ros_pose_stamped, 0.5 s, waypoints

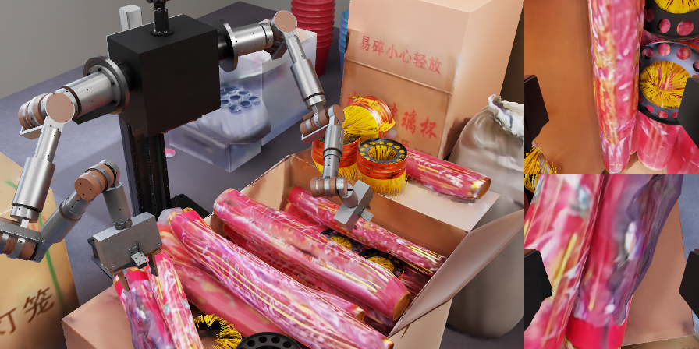R 468 -465 929, 28 0 -96, -7 -100 -2, 72. L 523 320 734, -17 58 -80, 6 -80 -60, 72. Camera 1494 -998 1998, -61 56 -56, 67 74 0
right_pose: {position: {x: 0.4680, y: -0.4654, z: 0.9289}, orientation: {x: -0.990, y: 0.035, z: -0.139, w: 0.005}}
right_gripper: {position: 0.0720}
left_pose: {position: {x: 0.5227, y: 0.3198, z: 0.7338}, orientation: {x: -0.946, y: -0.057, z: 0.073, w: 0.311}}
left_gripper: {position: 0.0718}

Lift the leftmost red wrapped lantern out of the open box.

right_pose: {position: {x: 0.4679, y: -0.4654, z: 0.9287}, orientation: {x: -0.990, y: 0.036, z: -0.139, w: 0.004}}
left_pose: {position: {x: 0.4993, y: 0.3726, z: 0.6538}, orientation: {x: -0.934, y: -0.090, z: 0.099, w: 0.331}}
